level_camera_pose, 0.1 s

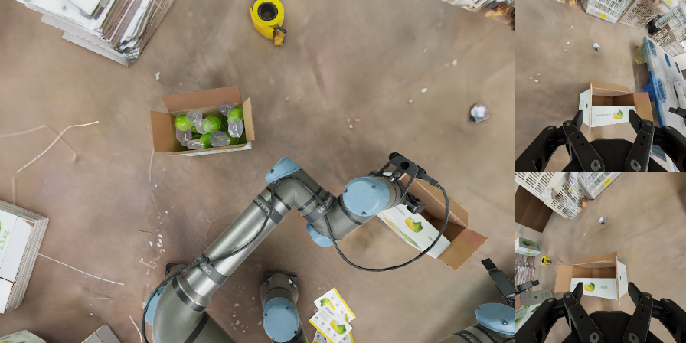R 589 776 -261, -5 79 62, 63 50 -59, 87. L 358 777 -50, 62 79 0, 64 -50 -59, 88. Camera 1108, -6 100 0, 100 6 0
R647694185495579562563550441087 L589694237562579500564450441088

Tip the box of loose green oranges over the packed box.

R648691184493579560563550441087 L588690238561579498563449441087
